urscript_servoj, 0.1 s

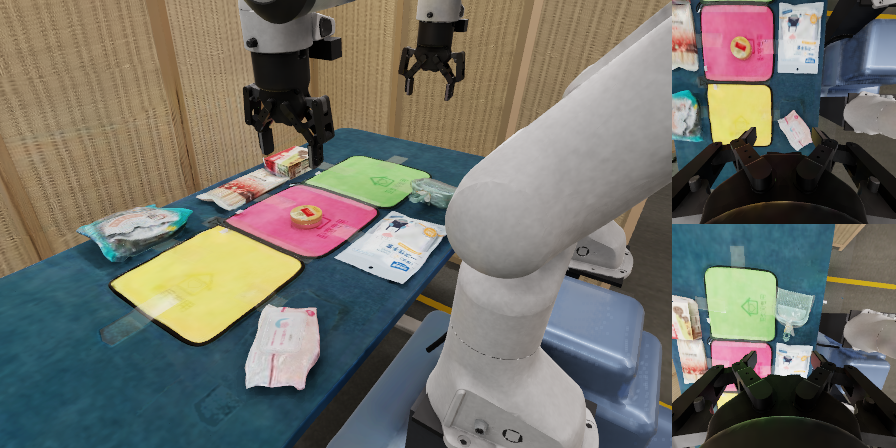R joints 1 -39 1 -154 1 115 42, 339 -237 287, 1 1 -100, -100 -7 -1, 85. L joints -1 -40 3 -154 -3 115 46, 337 247 289, 2 -8 -100, -100 -2 -1, 85. Camera -68 691 520, 51 -70 -50, -81 -59 0
servoj([0.0154, -0.6743, 0.0188, -2.6831, 0.0194, 2.0151, 0.7348]) # right
rq_move(0) # right
servoj([-0.0213, -0.6957, 0.0587, -2.6919, -0.0527, 2.0102, 0.8099]) # left
rq_move(0) # left

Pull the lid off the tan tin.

servoj([0.0877, -0.5638, 0.0324, -2.6879, 0.0272, 2.1130, 0.6396]) # right
servoj([-0.0644, -0.5709, 0.1556, -2.6673, -0.1633, 2.0831, 0.9206]) # left
